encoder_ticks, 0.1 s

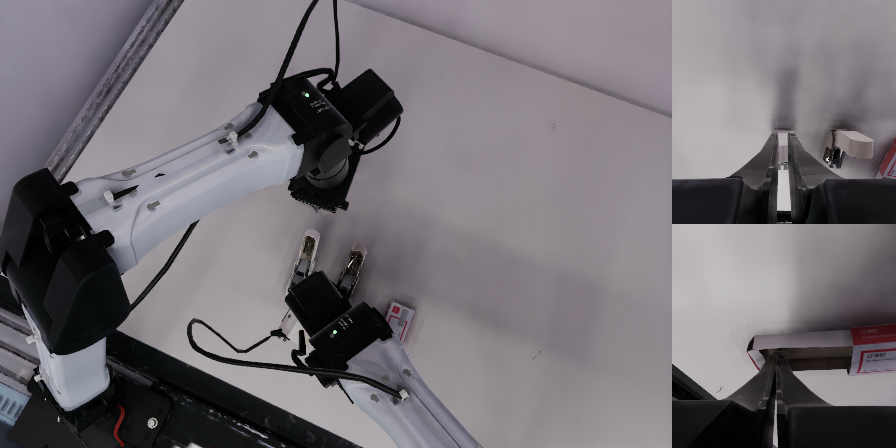R joints 59 115 79 -57 1 -23, 177 -37 21, -1 -5 -100, 99 -14 -1, 0. L joints -27 118 100 -62 -7 -29, 367 125 96, 22 3 -98, 6 -100 -1, 3. Camera 143 11 759, 29 12 -95, 40 -92 1
2721,3356,2942,1404,2060,1790,0,1742,3386,3187,1337,1969,1717,3

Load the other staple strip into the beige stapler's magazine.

2709,3359,2964,1391,2059,1784,14,1742,3386,3187,1337,1969,1717,2
